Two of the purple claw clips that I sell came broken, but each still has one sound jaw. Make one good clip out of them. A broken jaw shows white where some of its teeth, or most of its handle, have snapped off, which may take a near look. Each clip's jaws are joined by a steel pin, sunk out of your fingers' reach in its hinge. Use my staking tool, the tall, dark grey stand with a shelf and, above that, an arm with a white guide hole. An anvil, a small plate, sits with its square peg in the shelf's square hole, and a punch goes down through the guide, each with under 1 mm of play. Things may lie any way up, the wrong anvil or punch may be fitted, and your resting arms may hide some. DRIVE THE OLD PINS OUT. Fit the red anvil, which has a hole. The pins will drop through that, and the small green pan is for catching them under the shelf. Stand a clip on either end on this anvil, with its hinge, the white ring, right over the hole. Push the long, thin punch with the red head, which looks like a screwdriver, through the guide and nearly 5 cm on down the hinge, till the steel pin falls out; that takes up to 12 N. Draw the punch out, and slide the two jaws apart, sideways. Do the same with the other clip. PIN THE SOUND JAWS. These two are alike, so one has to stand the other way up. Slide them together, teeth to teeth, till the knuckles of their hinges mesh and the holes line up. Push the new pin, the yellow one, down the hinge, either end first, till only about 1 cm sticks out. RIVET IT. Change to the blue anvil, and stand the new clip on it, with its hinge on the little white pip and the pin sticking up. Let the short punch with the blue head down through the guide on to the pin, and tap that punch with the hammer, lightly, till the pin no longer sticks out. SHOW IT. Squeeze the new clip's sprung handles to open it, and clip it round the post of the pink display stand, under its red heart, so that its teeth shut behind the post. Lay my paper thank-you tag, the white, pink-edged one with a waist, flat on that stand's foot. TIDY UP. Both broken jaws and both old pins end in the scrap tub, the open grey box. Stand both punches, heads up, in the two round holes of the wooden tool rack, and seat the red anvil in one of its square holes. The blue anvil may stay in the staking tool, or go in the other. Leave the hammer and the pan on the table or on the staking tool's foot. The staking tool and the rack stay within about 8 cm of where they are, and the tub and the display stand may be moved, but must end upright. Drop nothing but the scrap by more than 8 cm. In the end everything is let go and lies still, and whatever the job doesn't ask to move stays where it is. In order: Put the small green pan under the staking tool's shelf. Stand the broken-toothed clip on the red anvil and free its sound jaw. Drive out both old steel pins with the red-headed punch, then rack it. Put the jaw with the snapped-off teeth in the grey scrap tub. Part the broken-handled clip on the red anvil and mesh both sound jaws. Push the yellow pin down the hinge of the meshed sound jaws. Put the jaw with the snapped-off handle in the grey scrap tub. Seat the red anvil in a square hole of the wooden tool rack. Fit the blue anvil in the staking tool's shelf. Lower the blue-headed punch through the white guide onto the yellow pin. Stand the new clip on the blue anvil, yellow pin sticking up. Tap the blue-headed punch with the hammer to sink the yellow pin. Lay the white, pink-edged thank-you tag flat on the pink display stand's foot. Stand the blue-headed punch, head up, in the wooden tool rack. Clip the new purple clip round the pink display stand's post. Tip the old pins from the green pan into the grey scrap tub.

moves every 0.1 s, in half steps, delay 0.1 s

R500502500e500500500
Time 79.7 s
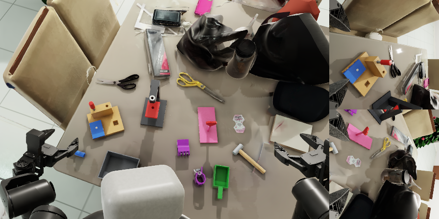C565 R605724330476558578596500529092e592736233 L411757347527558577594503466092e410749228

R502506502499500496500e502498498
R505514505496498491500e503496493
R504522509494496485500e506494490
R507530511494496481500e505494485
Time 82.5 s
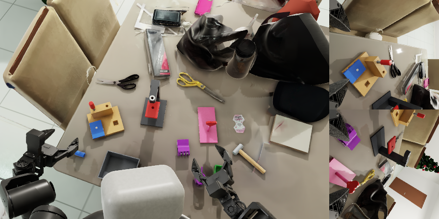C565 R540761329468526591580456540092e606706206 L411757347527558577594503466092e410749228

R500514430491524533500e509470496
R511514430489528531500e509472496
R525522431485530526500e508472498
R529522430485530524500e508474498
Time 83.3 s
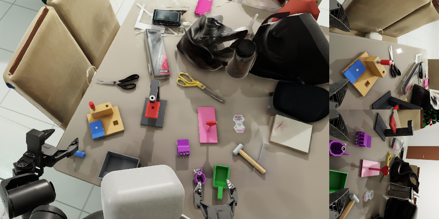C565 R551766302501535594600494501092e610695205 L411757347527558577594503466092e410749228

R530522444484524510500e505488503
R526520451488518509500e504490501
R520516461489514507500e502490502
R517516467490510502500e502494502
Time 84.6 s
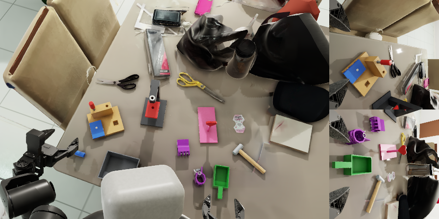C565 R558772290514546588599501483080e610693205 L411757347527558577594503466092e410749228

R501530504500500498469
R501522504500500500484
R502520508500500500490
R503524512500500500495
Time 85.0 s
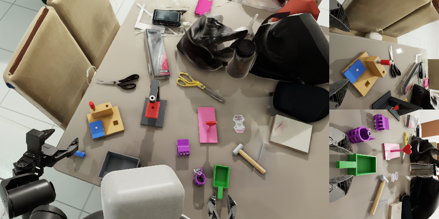C565 R558778291514546588599501483042e607697201 L411757347527558577594503466092e410749228

R503528514
R504528516
R503520512
R502514508
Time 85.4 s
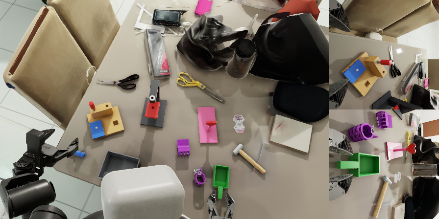C565 R559783293514546588599501483039e605701200 L411757347527558577594503466092e410749228

R501512506
R501508504500500498461
R500504502500500498461
R500502500502500500471
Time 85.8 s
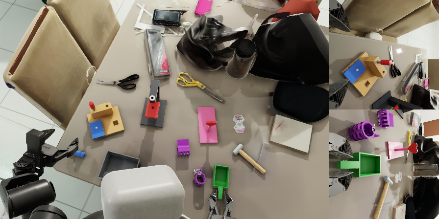C565 R559785294515546588599501483022e604703199 L411757347527558577594503466092e410749228

R502500500502500500485
R502500500500500500485
R500500500500500500485
R500488500
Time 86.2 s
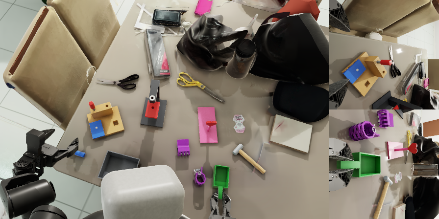C565 R559785294515545588599501483016e604703199 L411757347527558577594503466092e410749228

R500476500
R499466504
R499466504
R498466502
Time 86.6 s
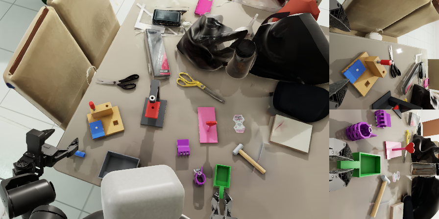C565 R559781294515546588599500483016e606700201 L411757347527558577594503466092e410749228

R493468506500498500490
R488468509
R486468511502496502490
R486468511
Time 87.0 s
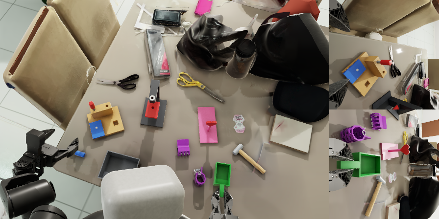C565 R558775295514546587599500484016e609696205 L411757347527558577594503466092e410749228

R488470511502496502490
R488470511
R490470510
R483478516500496502490
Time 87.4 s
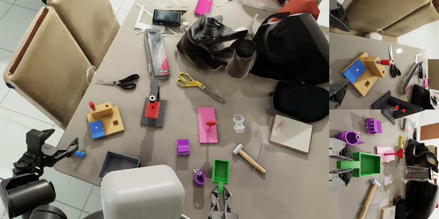C565 R556769297512546588599500486016e612694209 L411757347527558577594503466092e410749228

R476488520500492502490
R475490524502492502490
R475488524502494502490
R475488524502494502490
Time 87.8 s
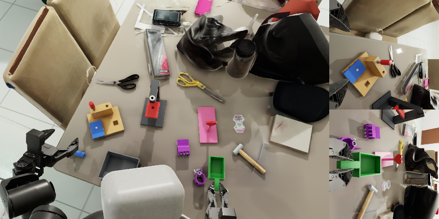C565 R552769300508547588600500491016e612694211 L411757347527558577594503466092e410749228

R475488524502494502490
R477488524502494502490
R476488522502494502490
R476490522504494501490
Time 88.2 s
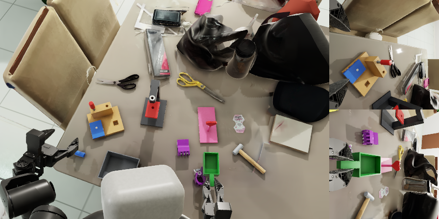C565 R548768304505547588600500495016e612697211 L411757347527558577594503466092e410749228

R476492522502494502490
R477492524502494502490
R475488524503494503490
R475490524502494502490
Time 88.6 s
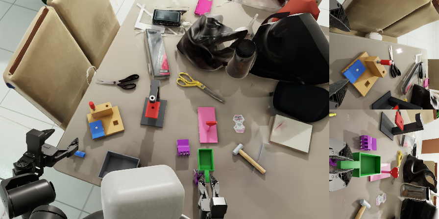C565 R543768307500547588600500500016e610701210 L411757347527558577594503466092e410749228

R475490524502494502490
R475490524503494503490
R477490524504494501490
R476490522504494501490
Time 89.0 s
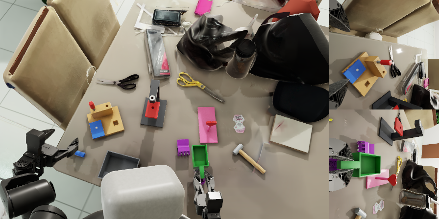C565 R539768311496547588600500504016e609705210 L411757347527558577594503466092e410749228

R475490524502494502490
R475490524502494502490
R475488524503494503490
R475490524503494503490
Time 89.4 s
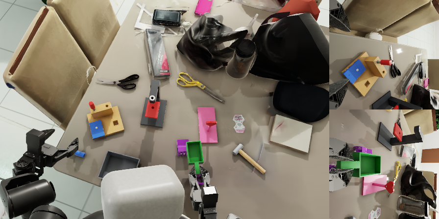C565 R533768315492547588600500509016e607710211 L411757347527558577594503466092e410749228

R475490524502494502490
R477490524502494502490e496522519
R477488524502494502490e496520519
R477490524504494501490
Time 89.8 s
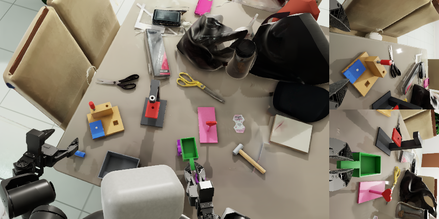C565 R529768319488547587599500514016e605715213 L411757347527558577594503466092e410749228

R474490522502494502490
R476494522502494500490
R477490524504494501490
R477492524502494502490
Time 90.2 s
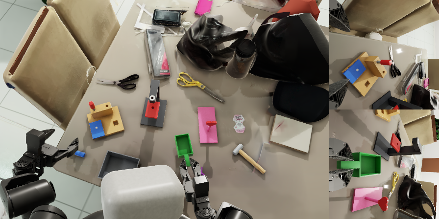C565 R525768323485547587598500518016e603719215 L411757347527558577594503466092e410749228

R477494524502494502490
R477492526502494502490
R481494523502494502490
R479492523502494502490
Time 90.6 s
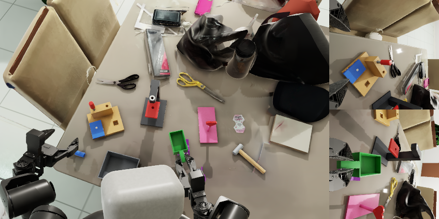C565 R520768326480546586598500522016e601724218 L411757347527558577594503466092e410749228

R478496521502494502490
R477496524502494502490
R477498524502494500490
R477496524502494502490
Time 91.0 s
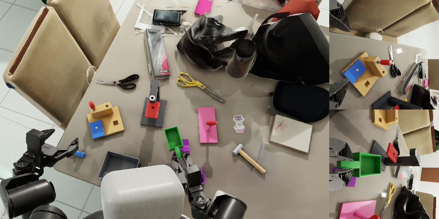C565 R516768330476546585596500527016e599727222 L411757347527558577594503466092e410749228

R476496522502494502490e494516528
R478496521e494514528
R480496521502496502490
R487494515
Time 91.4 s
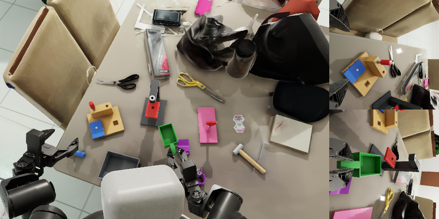C565 R511768334473546585595500530016e597731226 L411757347527558577594503466092e410749228

R492502510500498500490
R492508508
R492510508502498502490
R492510508
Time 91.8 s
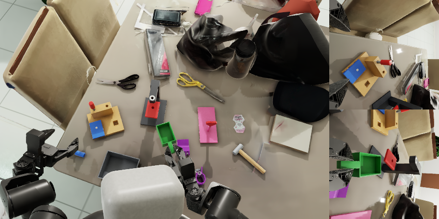C565 R509770336471546584595500532016e595733228 L411757347527558577594503466092e410749228

R494508508500498500490
R494504508
R494502508
R493504506502498502490
